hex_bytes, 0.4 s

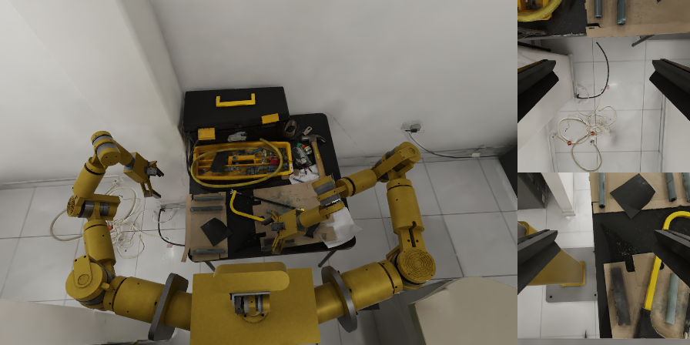R -1 1149 313, -57 82 -1, -1 1 100, 90. L -439 1164 538, 21 98 1, 3 0 -100, 90. Camera 1358, -1 89 46, 100 1 0

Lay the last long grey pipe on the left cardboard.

done
